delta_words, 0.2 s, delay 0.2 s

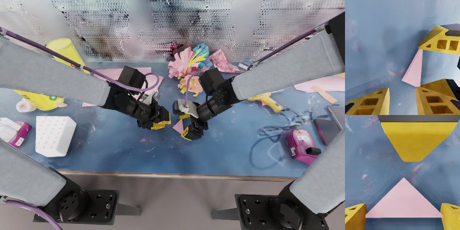R 31 448 274, -68 73 -5, -7 1 100, 70. L -33 430 278, 70 72 5, 71 -70 5, 23. Camera 461, -1 81 59, 100 2 0

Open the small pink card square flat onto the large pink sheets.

R away 1 tipaway 0 close 3 L right 4 down 1 near 5 tipnear 1 cw 1 tipright 1 close 1
